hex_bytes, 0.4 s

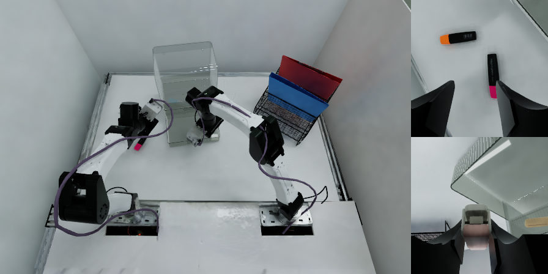R 40 851 528, 5 100 9, -80 -1 60, 26. L -276 827 507, 6 70 71, 78 41 -47, 53. Camera 965, 0 88 48, 100 0 0

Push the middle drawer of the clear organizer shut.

82F9899647AF7D7724D4F71275F7EA7C684D69966D
